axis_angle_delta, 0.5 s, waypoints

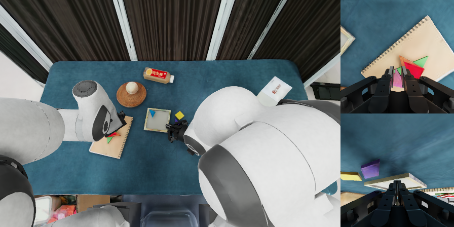R 415 8 28, 50 63 -59, -78 62 0, 1. L 389 248 81, 0 1 -100, -62 79 1, 13. Camera 111 -9 867, 41 2 -91, 2 -100 -1

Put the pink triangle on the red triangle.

right position: -0.8 -0.5 -2.8; rotation: -0.78 0.62 0.13 2.5; gripper: 0.0
left position: -2.1 3.2 -0.5; rotation: -0.23 -0.07 -0.97 2.9; gripper: 0.0
